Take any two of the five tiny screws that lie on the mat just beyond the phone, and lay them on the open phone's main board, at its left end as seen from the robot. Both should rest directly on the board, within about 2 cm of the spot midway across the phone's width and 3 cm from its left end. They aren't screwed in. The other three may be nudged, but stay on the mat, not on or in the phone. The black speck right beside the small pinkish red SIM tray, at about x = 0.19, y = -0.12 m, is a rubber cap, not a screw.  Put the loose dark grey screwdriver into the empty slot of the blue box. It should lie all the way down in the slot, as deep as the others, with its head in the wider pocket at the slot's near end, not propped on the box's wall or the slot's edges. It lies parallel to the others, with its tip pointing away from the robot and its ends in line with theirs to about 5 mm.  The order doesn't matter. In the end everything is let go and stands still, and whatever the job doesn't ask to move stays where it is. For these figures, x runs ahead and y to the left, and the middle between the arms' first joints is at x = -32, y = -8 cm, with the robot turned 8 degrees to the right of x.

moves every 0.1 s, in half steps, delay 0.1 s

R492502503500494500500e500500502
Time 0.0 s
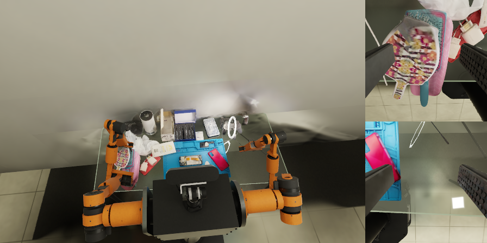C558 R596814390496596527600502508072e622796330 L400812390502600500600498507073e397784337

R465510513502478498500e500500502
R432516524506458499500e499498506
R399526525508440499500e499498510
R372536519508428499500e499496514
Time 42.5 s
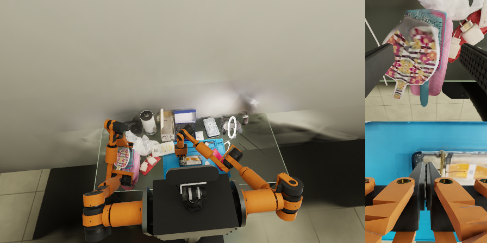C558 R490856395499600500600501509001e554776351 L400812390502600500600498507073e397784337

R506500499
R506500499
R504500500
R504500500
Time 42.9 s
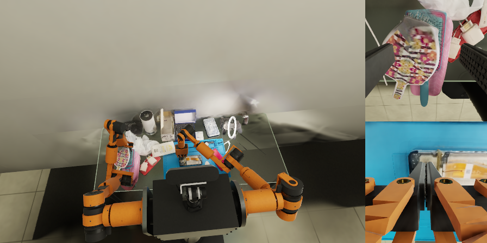C558 R491856395499600500600501509001e555777351 L400812390502600500600498507073e397784337

hold
hold
hold
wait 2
R500500500500500500514
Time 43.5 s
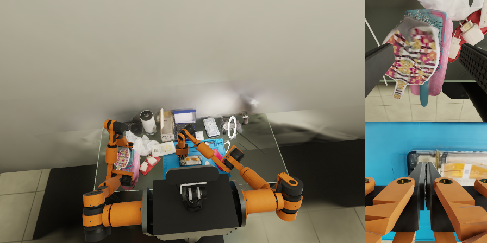C558 R491856395499600500600501509001e556777351 L400812390502600500600498507073e397784337

R500500500500500500509
hold
hold
hold
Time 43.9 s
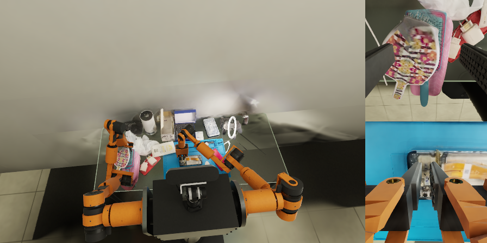C558 R491856395499600500600501509010e556777351 L400812390502600500600498507073e397784337

hold
R500494500
R500488500
R500480500500500500514
R500474500500500500514
R500474502500500500510
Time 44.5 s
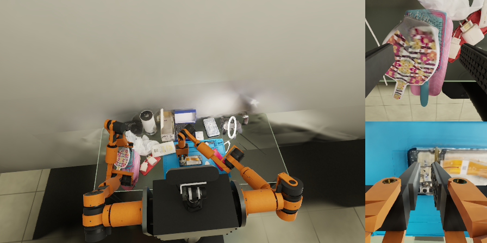C558 R491853394499600500600501509017e556777351 L400812390502600500600498507073e397784337

R500472502
R500472500
R500472500
R500472500
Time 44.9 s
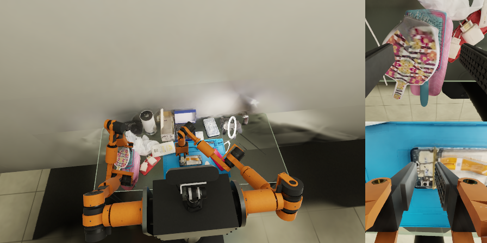C558 R491847394499600500600501509022e556775353 L400812390502600500600498507073e397784337

R500480502
R500494502
hold
hold
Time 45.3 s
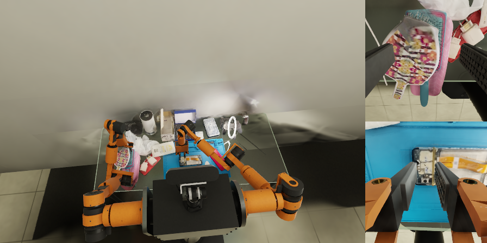C558 R491844394499600500600501509022e556775354 L400812390502600500600498507073e397784337

hold
hold
hold
hold
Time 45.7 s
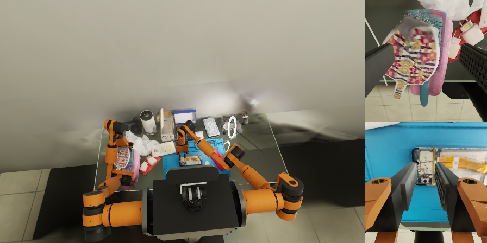C558 R491844394499600500600501509022e556775354 L400812390502600500600498507073e397784337

hold
hold
hold
hold
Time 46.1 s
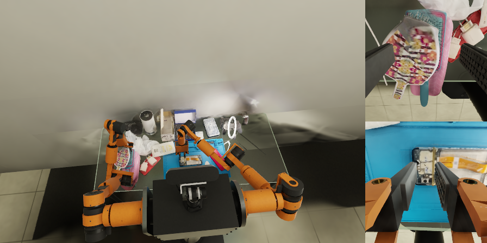C558 R491844394499600500600501509022e556775354 L400812390502600500600498507073e397784337

hold
hold
hold
hold
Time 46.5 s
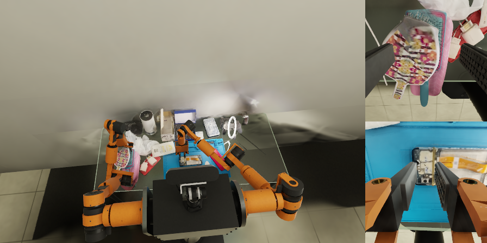C558 R491844394499600500600501509022e556775354 L400812390502600500600498507073e397784337

done
